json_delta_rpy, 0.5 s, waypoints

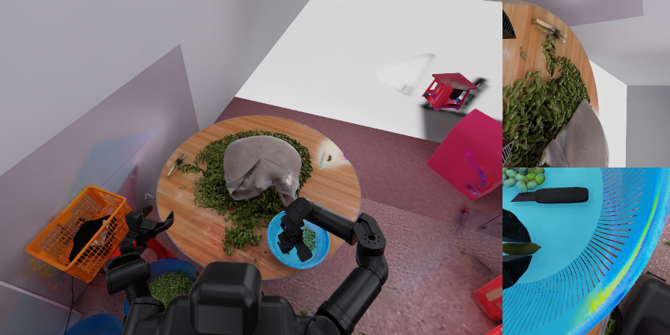R 384 -208 24, 0 0 -100, -46 89 0, 13. L 475 332 228, 93 -25 -25, -26 -96 -1, 94. Camera -78 -67 1147, 65 2 -76, 2 -100 -1

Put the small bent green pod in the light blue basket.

{"right": {"position": {"x": -3.4, "y": 11.9, "z": 85.8}, "rotation": {"roll": 0.1, "pitch": 0.0, "yaw": -2.6}, "grip": 0.28}}
